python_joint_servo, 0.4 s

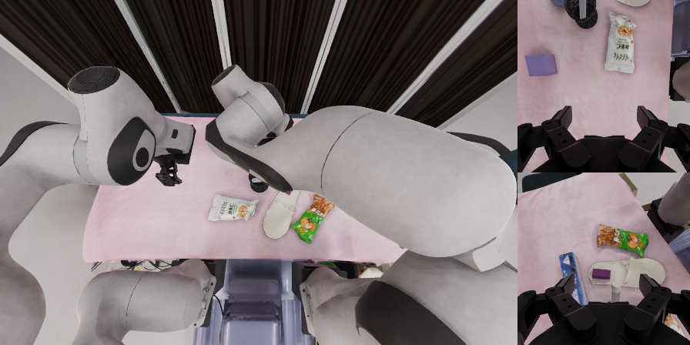R joints 21 4 13 -119 -17 95 107, 397 -63 263, -21 -49 -84, -93 38 1, 85. L joints 0 -41 0 -153 -1 113 46, 333 244 323, 1 -1 -100, -100 1 -1, 85. Camera 112 -2 863, 37 3 -93, 6 -100 -1
right.servo_j([0.372, 0.072, 0.232, -2.083, -0.302, 1.655, 1.876])
right.gripper.move(0.085)
left.servo_j([-0.002, -0.708, -0.007, -2.674, -0.017, 1.972, 0.795])
left.gripper.move(0.085)

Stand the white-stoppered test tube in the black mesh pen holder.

right.servo_j([0.369, 0.033, 0.230, -2.128, -0.308, 1.673, 1.871])
